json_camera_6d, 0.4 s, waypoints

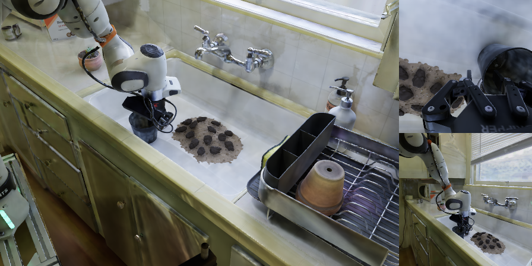R -162 -31 1353, -6 63 78, -87 -42 27, 42. Camera 918, 0 -78 -63
{"arm": {"position": [-0.162, -0.031, 1.353], "rotation": [-0.493, 0.661, -0.566, -0.868, -0.415, 0.271], "gripper": 0.042}}

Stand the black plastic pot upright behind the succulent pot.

{"arm": {"position": [-0.162, -0.026, 1.365], "rotation": [-0.493, 0.664, -0.562, -0.868, -0.420, 0.266], "gripper": 0.042}}
